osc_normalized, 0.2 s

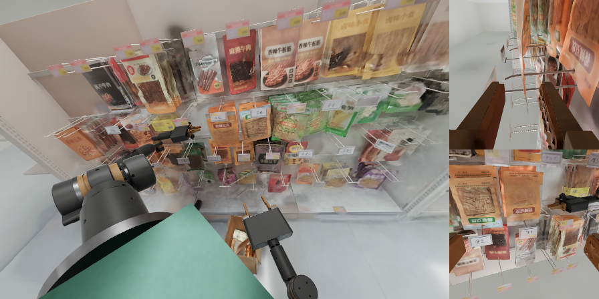R 378 271 799, 45 89 5, -89 45 -1, 72. L 474 751 923, 72 -69 10, 69 73 1, 20. Base. Head 49 43. Camera 126 40 1356, 45 64 -62, 73 -66 -16

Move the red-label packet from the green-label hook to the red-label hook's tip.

[0.000, 0.000, 0.000, 0.000, 0.000, 0.000, -0.99, -0.008, -0.018, -0.010, 0.003, -0.003, -0.003, 0.44, 0.000, 0.000, 0.000, 0.000, 0.000]
